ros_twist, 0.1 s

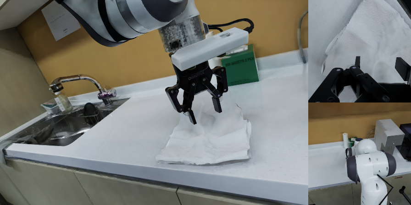R 557 -27 80, 1 0 -100, -73 68 0, 61. Camera 163 -213 299, 74 60 -32, 50 -80 -34

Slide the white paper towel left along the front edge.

twist: {linear: {x: -0.006, y: 0.022, z: -0.126}, angular: {x: 0.00, y: 0.00, z: 0.00}}
gripper: {position: 0.061}
